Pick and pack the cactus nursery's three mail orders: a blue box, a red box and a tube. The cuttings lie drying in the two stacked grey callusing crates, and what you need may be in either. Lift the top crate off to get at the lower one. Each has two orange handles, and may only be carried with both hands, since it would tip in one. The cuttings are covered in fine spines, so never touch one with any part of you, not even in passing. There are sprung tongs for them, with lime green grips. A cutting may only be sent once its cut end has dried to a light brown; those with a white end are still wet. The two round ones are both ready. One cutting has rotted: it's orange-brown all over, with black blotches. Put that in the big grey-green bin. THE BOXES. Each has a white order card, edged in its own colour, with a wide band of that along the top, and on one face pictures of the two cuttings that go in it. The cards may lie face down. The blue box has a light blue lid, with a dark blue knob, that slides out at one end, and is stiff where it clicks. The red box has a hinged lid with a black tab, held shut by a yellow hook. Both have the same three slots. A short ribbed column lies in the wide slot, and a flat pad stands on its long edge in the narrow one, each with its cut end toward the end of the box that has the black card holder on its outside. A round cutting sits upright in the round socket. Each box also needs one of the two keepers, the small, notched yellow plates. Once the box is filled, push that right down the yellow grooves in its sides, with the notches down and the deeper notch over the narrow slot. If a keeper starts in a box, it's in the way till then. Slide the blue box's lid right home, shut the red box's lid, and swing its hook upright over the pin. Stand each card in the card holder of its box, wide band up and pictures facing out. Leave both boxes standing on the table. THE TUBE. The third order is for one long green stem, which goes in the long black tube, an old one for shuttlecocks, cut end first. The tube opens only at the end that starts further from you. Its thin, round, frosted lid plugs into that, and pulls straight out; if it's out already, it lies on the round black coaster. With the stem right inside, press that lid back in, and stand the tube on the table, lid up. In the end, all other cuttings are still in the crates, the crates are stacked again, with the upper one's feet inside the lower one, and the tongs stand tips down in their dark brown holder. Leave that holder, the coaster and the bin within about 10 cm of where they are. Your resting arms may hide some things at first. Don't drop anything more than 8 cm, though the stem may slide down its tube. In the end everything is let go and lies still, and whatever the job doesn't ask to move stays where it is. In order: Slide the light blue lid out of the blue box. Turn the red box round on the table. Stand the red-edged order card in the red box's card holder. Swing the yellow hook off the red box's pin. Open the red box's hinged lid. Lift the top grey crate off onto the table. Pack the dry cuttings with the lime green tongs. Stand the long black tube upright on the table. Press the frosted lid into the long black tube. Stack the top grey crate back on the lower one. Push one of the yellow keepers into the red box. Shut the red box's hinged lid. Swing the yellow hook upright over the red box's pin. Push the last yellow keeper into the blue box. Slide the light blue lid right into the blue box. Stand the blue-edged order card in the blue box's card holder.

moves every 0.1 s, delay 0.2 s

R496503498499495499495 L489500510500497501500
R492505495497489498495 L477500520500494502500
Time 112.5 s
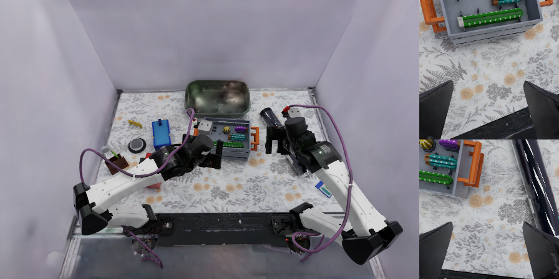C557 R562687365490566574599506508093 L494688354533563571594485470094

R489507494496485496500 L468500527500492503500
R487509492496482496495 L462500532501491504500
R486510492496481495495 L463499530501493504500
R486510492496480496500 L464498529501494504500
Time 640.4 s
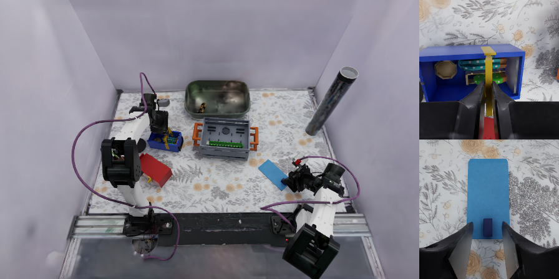C557 R578729348445553565577501564040 L445722403524587544597483482008

L500496501
L500496501
L500497501
L500497500
L499498500
L499498500
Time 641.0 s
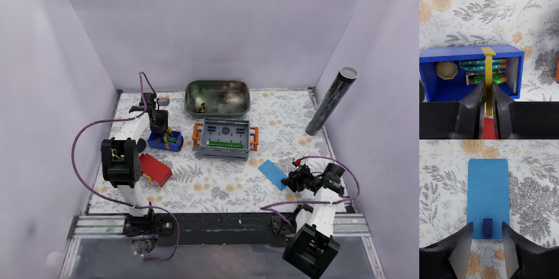C557 R578729348445553565577501564040 L445721404524586545597483481008

L499498500
L500498500
hold
hold
L499498500
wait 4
L500499500502499499492
L500499500502498499492
L500500499503498499492
L501505497503498498492
L501511494501498498492
L501514492500497498492
L501513493500497498492
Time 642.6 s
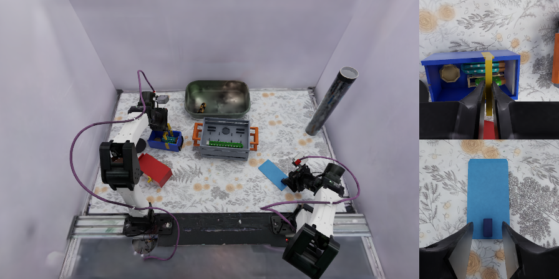C557 R578729348445553565577501564040 L445718405524583551597484480008

L501512493500497498492
L501512494500497498492
L501513495499497498492
L500515494498498498492
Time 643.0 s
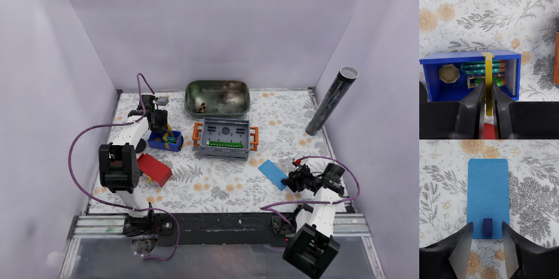C557 R578729348445553565577501564040 L445719404524581554597484480008

L500516494497498498492
L501516493496498499492
L501516492496498500492
L501515492496498500492
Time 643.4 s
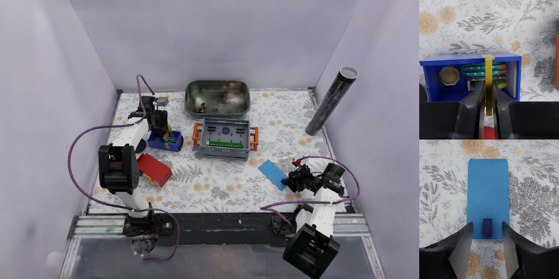C557 R578729348445553565577501564040 L445719405524580555597485480008

L501515492496498500492
L500514492495498500492
L500513492496498499492
L500512493496498499492
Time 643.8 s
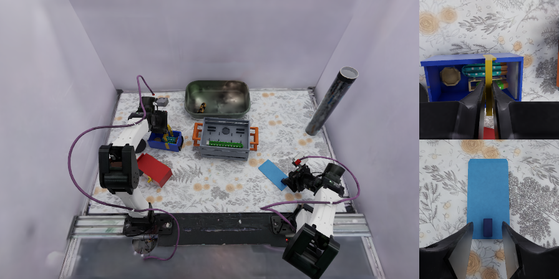C557 R578729348445553565577501564040 L444720405523580556597485481008

L500500500500500500492
hold
hold
hold
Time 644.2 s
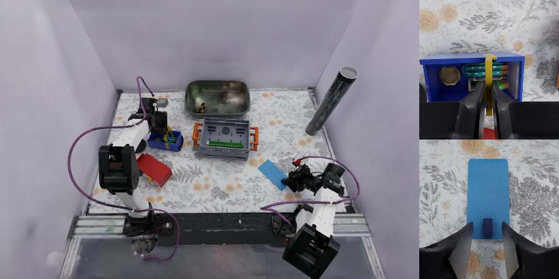C557 R578729348445553565577501564040 L444721404523580556597485482008

L500498499
L501495498499500500492
L501495497498500499492
L502495495497500499492
L502496494496500499492
L503497493496501499492
L503497494496501499492
L503497495497501499492
L503497495497501499492
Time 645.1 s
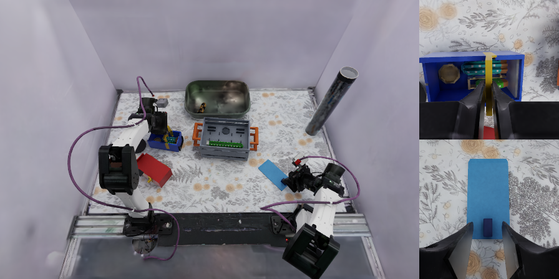C557 R578729348445553565577501564040 L444721404523580555597485482008

L503497496497501499492
L503497496497501499492
L503497496497501499492
L503497498
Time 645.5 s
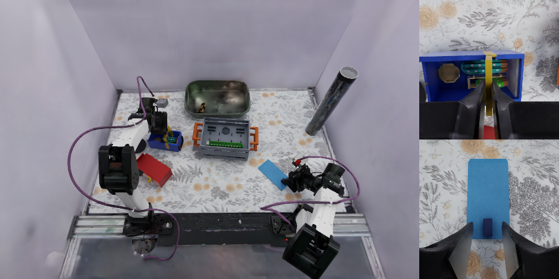C557 R578729348445553565577501564040 L444721403523581554597485482008

L503498500
L503497503
L502497505
L501498505
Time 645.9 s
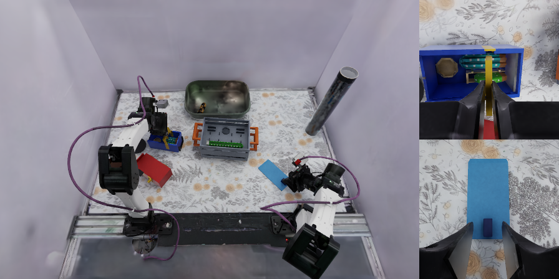C557 R578729348445553565577501564040 L444720401523583551597484482008

L501500504
L500500503
L500501503
L500501503
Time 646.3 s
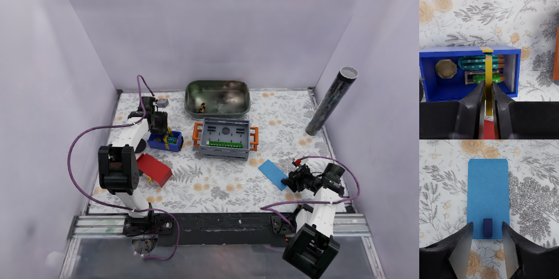C557 R578729348445553565577501564040 L445720402524582551597483482008

L500501503
L499501502
L499502501
L499502500
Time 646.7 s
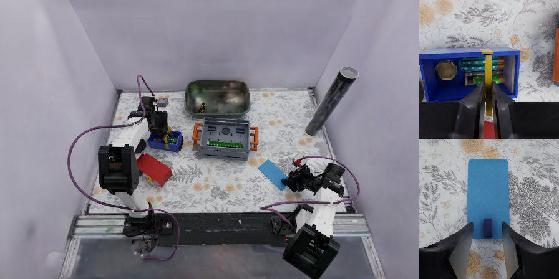C557 R578729348445553565577501564040 L445719402524582553597483482008

L499502500
L499502499
L500502499
hold
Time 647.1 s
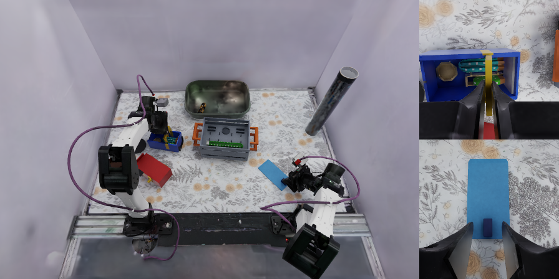C557 R578729348445553565577501564040 L445720403524582553597483482008

hold
L499501498
L499501496501500499492
L499501496
L499502496
L500502495
L500502494
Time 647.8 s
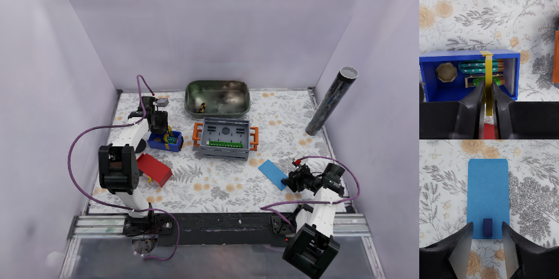C557 R578729348445553565577501564040 L445720403525581553597483481008

L501502494
L501502494
L500501494
L500498496
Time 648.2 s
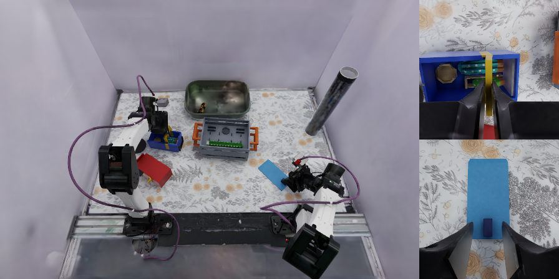C557 R578729348445553565577501564040 L445721403525581553597483481008

L500496498
L500496498
L500497499
hold
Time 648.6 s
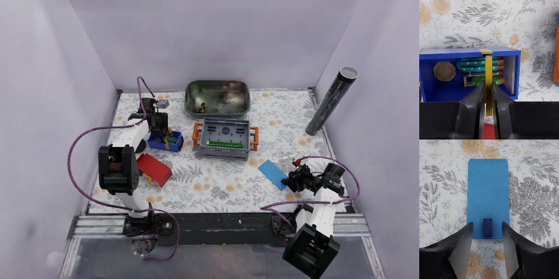C557 R578729348445553565577501564040 L445720402525581553597483481008

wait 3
L498501500
L497501500
L497501500
L497501500
L497501500
L497501500
L497501500
L497501500
hold
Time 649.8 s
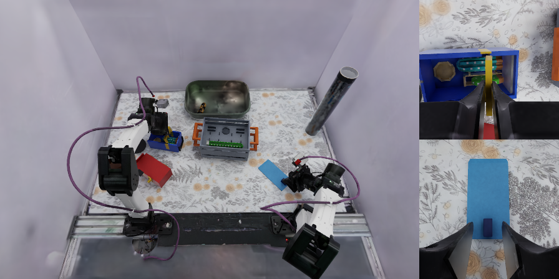C557 R578729348445553565577501564040 L445720402525581553597482481008

hold
hold
hold
hold
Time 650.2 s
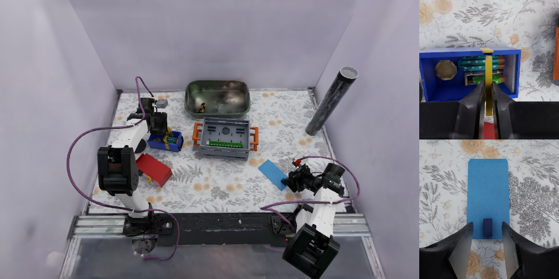C557 R578729348445553565577501564040 L445720402525581553597482481008

L500501502
L500502502
L501503502
L501505502
L500506502
L501507502
L501508503
L501510503
L501511503
L501513502
L501514501
L501515501
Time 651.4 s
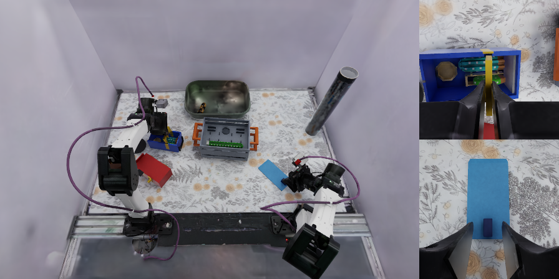C557 R578729348445553565577501564040 L445720402525580554597483481008

L501514502
L501513502
L501512502
L501511501
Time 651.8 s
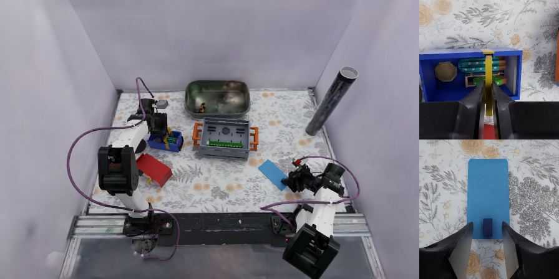C557 R578729348445553565577501564040 L445721402525580554597483481008

L501510501
L501510501
L501510500
L501506500
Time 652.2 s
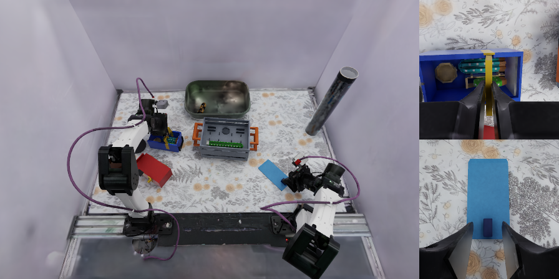C557 R578729348445553565577501564040 L445723402525581554597483481008

hold
hold
hold
L501499501500500502492
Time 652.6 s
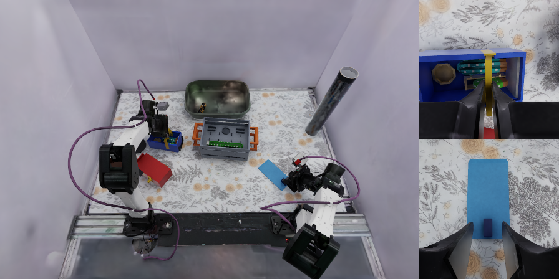C557 R578729348445553565577501564040 L445724402525581553597482481008

L501500501501500504492
L501500501501499505492
L499500501501499506492
L499500501501499506492
L499501500501499506492
L499501500501499507492
L499501500502499507492
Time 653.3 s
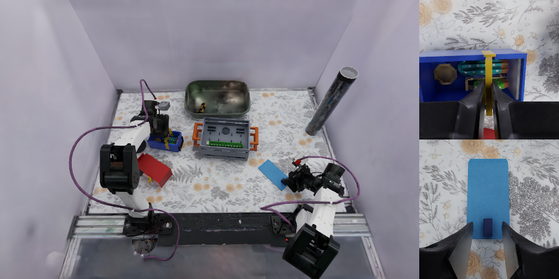C557 R578729348445553565577501564040 L445725402522582553597487481008

L499501500502499507492
L499501500502499507492
L499500500502499507492
L499500500502500506492
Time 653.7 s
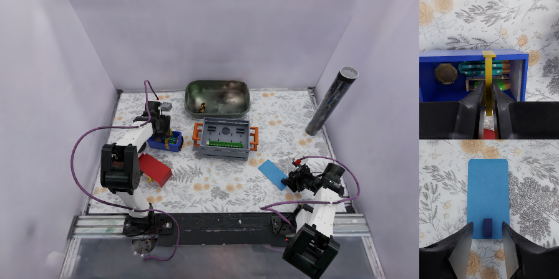C557 R578729348445553565577501564040 L446726402517582554598492481008

L499500500502500506492
L499500500502500506492
L499501500502500505492
L499501500502500505492
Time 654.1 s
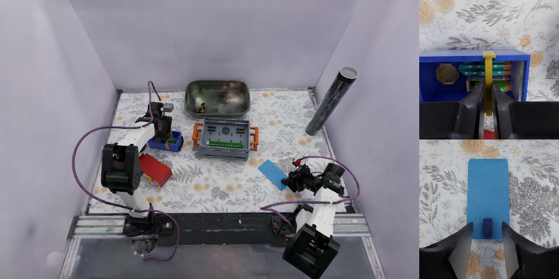C557 R578729348445553565577501564040 L446727402514583555598496481008

L499500500501500504492
L499499500501500503492
L499498500
L498498500
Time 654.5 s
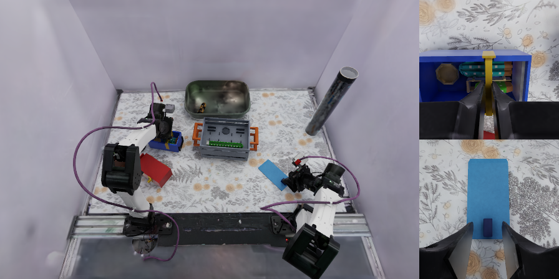C557 R578729348445553565577501564040 L446728402511583555598499481008

L498498500
L499498500
hold
hold
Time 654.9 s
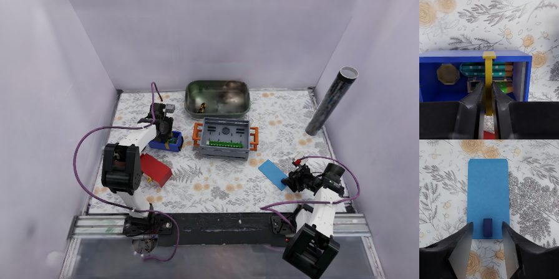C557 R578729348445553565577501564040 L446728402511582555598500481008

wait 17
L500501500
L500504500
L500507500
L500509500
L500511500
L500512501
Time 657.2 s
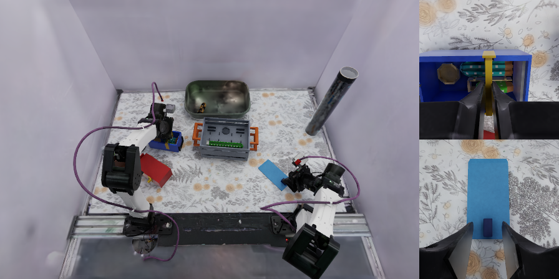C557 R578729348445553565577501564040 L446728402510583555598500481008

L500512501
L500513501
L500513501
L500514501
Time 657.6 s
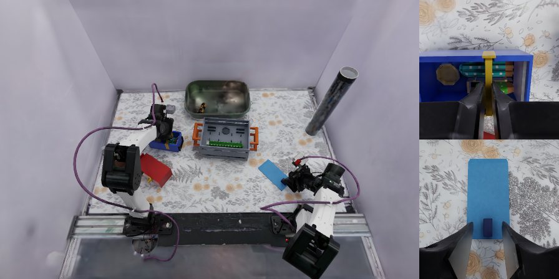C557 R578729348445553565577501564040 L446729402511582556598500481008

L500514501
L500514501
L500514500
L500513500
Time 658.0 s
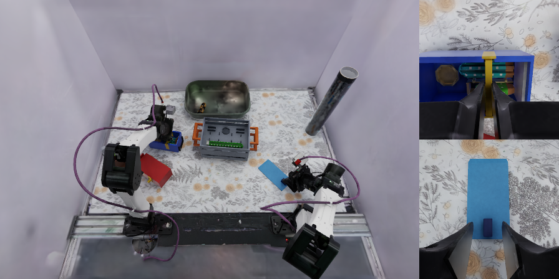C557 R578729348445553565577501564040 L446729402511582556598501481008

L500513500
L500512500
L500512500
L500512500
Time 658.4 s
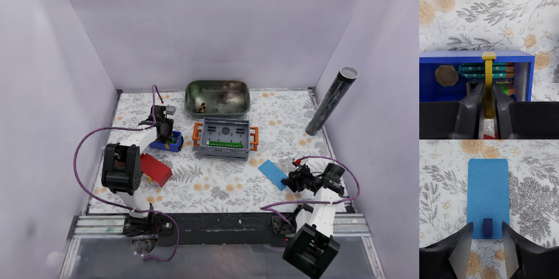C557 R578729348445553565577501564040 L446730402511582557598501481008

L500510500
L500507500
L500503500
L500500500
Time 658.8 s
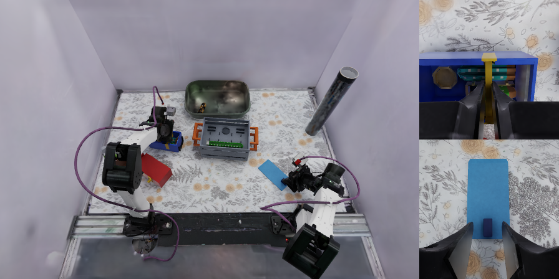C557 R578729348445553565577501564040 L446732402511582556598501481008

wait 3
L500500500500500500514
L500500500500500500514
L500500500500500500513
hold
L500497500
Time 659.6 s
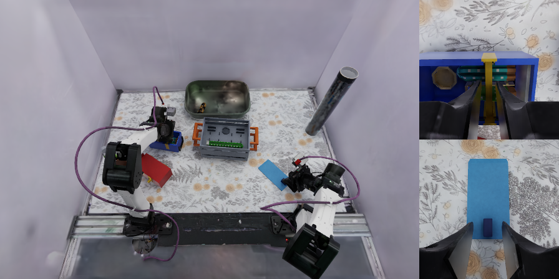C557 R578729348445553565577501564040 L446733402511582556598500481021

L500497500
L500497500
L500475500
L500453500500499500500
L500443501497492499500
L499439503496485498500
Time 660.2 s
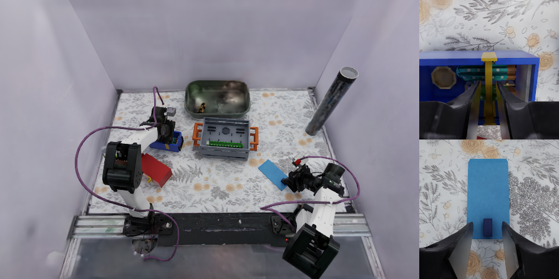C557 R578729348445553565577501564040 L446732401510584554598500481021

L499452497493479498500
L498469488489475498500
L497484485486473499507
L496493486485472499507
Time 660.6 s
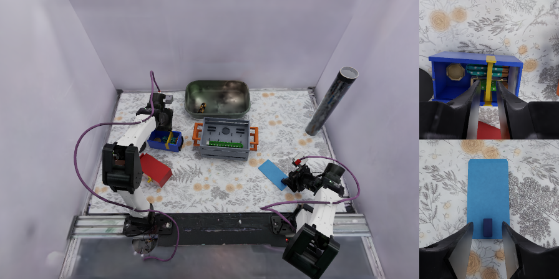C557 R578729348445553565577501564040 L446714405504583555600499494021

L495499488486471500512
L495501489487470501507
L495500490490470502513
L495499491492469503508
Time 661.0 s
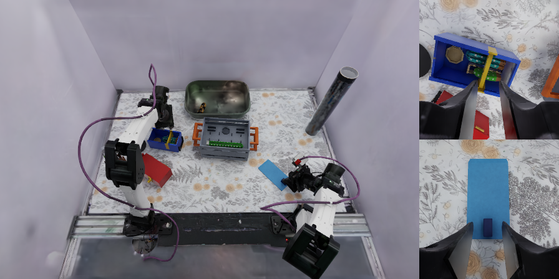C557 R578729348445553565577501564040 L446713404493589545598499518034

L494499491493469504514
L494498492494469506508
L493497493496469507514
L493498492497469508508
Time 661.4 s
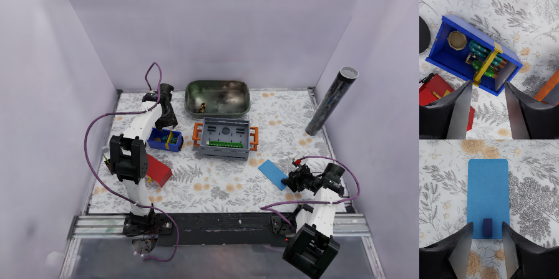C557 R578729348445553565577501564040 L446713403481591535591503542049

L492498491498469509515
L491497492499469511509
L491497492501470512515
L490497492502470513509
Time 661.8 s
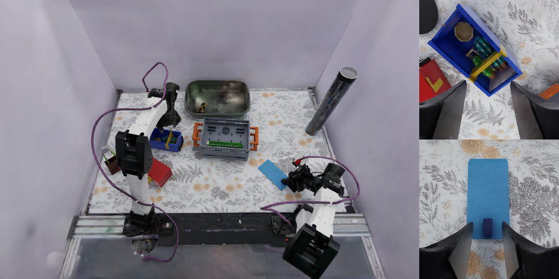C557 R578729348445553565577501564040 L446713403467590527577508564065

L489496491504471514515
L488495492505471515509
L488496492507472517514
L488496492508473518509
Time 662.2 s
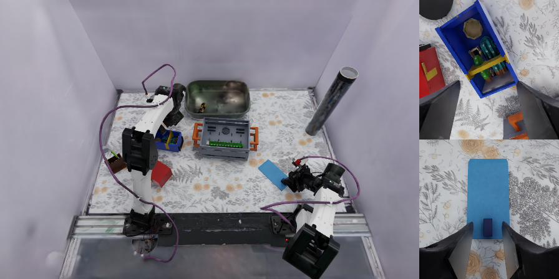C557 R578729348445553565577501564040 L446713402454586521558512581082

L487503492510475519510
L487507492511477518500
L486506493509482515500
L486509492507486514500
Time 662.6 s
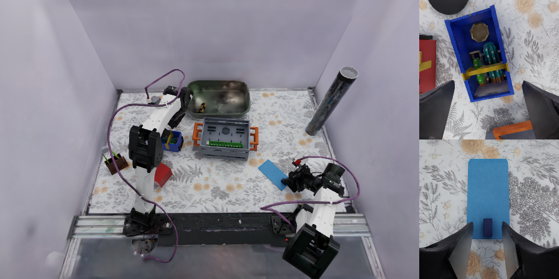C557 R578729348445553565577501564040 L447715402440578517537509592093

L486511491504489513500
L487512491502491512500
L489511492502493511500
L489510493502494511500
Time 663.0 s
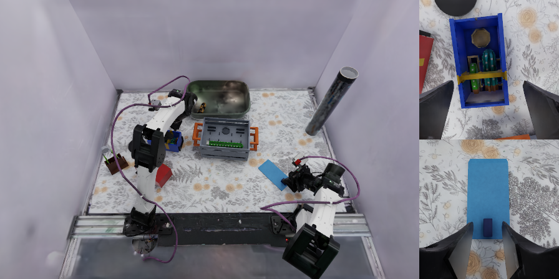C557 R578729348445553565577501564040 L446718402433573515526503597093

L489510493502495511500
L491509494502495510500
L491507494501496509500
L492504495500497508500
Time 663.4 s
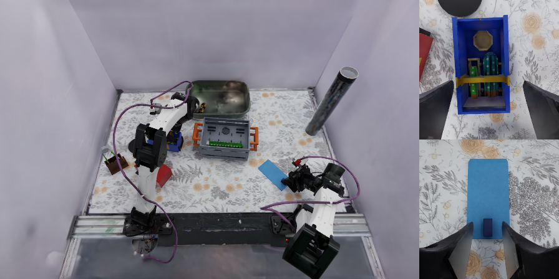C557 R578729348445553565577501564040 L445721401429569514521501598093

L491502494499498507500
L491501494498499507500
L491501493497500507500
L492501493497500507500
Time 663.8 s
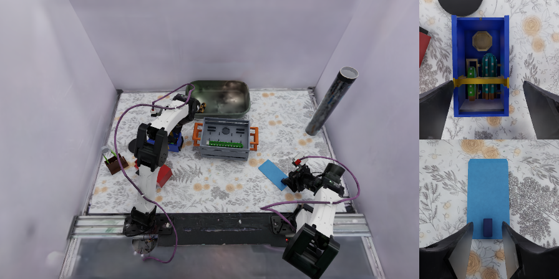C557 R578729348445553565577501564040 L445722402428568514518499598093

L493501493497500506500
L495500494497500504500
L496499494497500503500
L497498496
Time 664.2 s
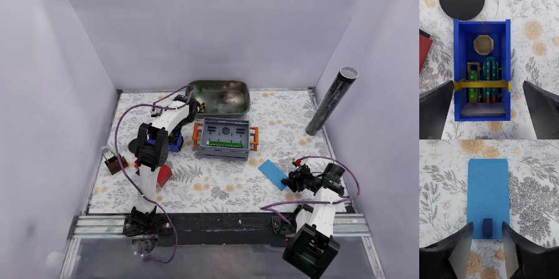C557 R578729348445553565577501564040 L444722401425565514518500598093

L498499498
hold
hold
hold
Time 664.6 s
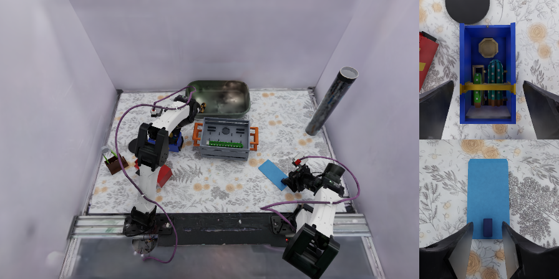C557 R578729348445553565577501564040 L443722400424563512518503598093

hold
L500510501
L499518500
L499523500
L500523502
L502519505503501498500
L502516506503501498500
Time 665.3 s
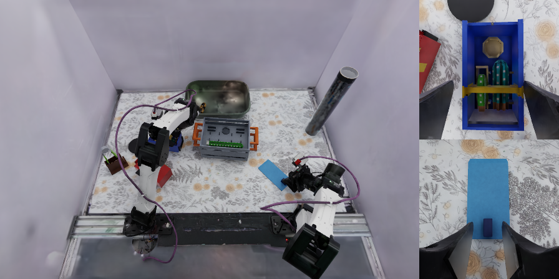C557 R578729348445553565577501564040 L442727398423563511518505598093

L502514505503501498500
L502511506503500498500
L502511505
L502511504
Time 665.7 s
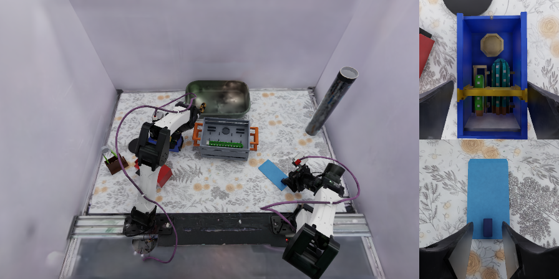C557 R578729348445553565577501564040 L442731398423563512518504598093

L502511503
L502509503
L502506503
L502504503
